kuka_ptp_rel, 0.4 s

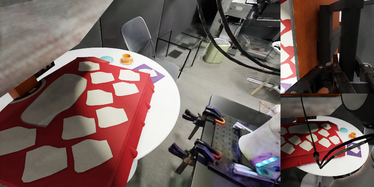R joints -18 4 37 -90 -5 121 97, 662 208 546, 45 12 -89, 86 21 46, 27. Camera 327 446 526, 29 -67 -69, -87 -48 10

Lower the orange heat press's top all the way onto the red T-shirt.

PTP_REL {A1 1.22, A2 -6.21, A3 -2.36, A4 -10.85, A5 4.46, A6 1.36, A7 -2.55}
GRIP(0.0)
